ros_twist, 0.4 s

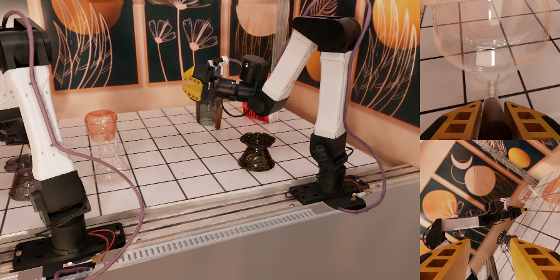R 307 -30 227, 40 90 16, 54 -9 -84, 41. L 465 400 57, 78 -15 -61, -20 -98 -1, 21. Camera -615 256 467, 86 -33 -39, -36 -93 1

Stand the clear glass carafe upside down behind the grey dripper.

right_twist: {linear: {x: 0.000, y: -0.002, z: 0.000}, angular: {x: 0.00, y: 0.00, z: 0.00}}
right_gripper: {position: 0.042}
left_twist: {linear: {x: 0.000, y: 0.000, z: 0.000}, angular: {x: 0.00, y: 0.00, z: 0.00}}
left_gripper: {position: 0.000}
